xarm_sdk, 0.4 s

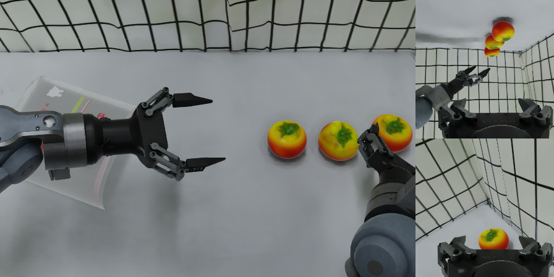R 479 -340 116, 76 -37 -54, -56 -79 -25, 93. L 462 -30 229, 13 -96 -23, 99 13 3, 93. Camera 110 6 941, 43 -3 -90, -6 -100 0
right.set_servo_cartesian([479.5, -339.5, 115.6, -155.4, -53.7, -55.5])
right.set_gripper_position(764)
left.set_servo_cartesian([462.4, -29.6, 228.8, 172.4, 76.6, 90.1])
left.set_gripper_position(764)

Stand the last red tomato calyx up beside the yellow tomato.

finish()
